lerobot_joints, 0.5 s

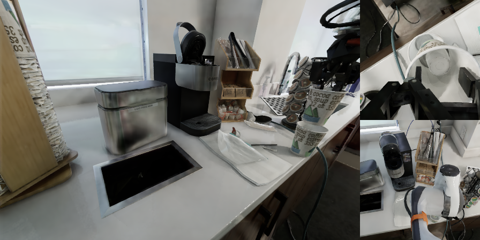R joints -9 -28 -11 -142 -6 115 18, 374 -148 230, 0 0 -100, 57 82 0, 54. Camera 270 487 329, 74 -53 -42, -57 -82 4
{"j1.pos": -9.4, "j2.pos": -27.9, "j3.pos": -11.1, "j4.pos": -141.9, "j5.pos": -5.7, "j6.pos": 115.4, "j7.pos": 17.6, "grip.pos": 61}

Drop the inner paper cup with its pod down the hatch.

{"j1.pos": -4.8, "j2.pos": -25.9, "j3.pos": -4.7, "j4.pos": -140.8, "j5.pos": -2.6, "j6.pos": 116.0, "j7.pos": 22.8, "grip.pos": 62}
